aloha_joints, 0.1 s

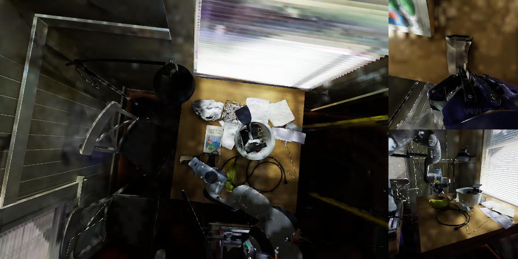R joints 12 53 24 -109 -42 172 -28, 485 451 34, 11 31 -94, -99 -7 -14, 9. Camera 622 448 1380, 8 0 -100, 6 -100 0
[0.218, 0.925, 0.419, -1.897, -0.738, 2.997, -0.494, 0.10]

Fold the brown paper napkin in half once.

[0.213, 0.923, 0.422, -1.902, -0.739, 2.991, -0.496, 0.04]
